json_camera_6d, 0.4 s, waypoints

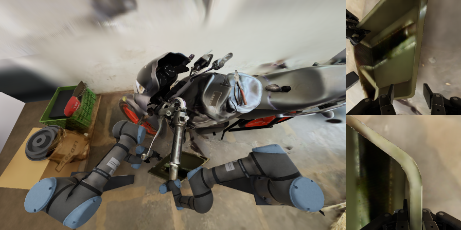R -3 749 1297, 27 30 91, -30 93 -22, 16. L -136 455 1253, 54 46 70, -57 -42 71, 55. Camera 1567, -2 -44 -90
{"right": {"position": [-0.003, 0.749, 1.297], "rotation": [0.915, 0.212, -0.344, -0.297, 0.930, -0.217], "gripper": 0.016}, "left": {"position": [-0.136, 0.455, 1.253], "rotation": [-0.622, 0.783, -0.033, -0.566, -0.420, 0.709], "gripper": 0.055}}

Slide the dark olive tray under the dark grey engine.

{"right": {"position": [-0.007, 0.753, 1.294], "rotation": [0.911, 0.221, -0.349, -0.310, 0.924, -0.225], "gripper": 0.000}, "left": {"position": [-0.136, 0.455, 1.253], "rotation": [-0.622, 0.783, -0.031, -0.566, -0.421, 0.709], "gripper": 0.055}}
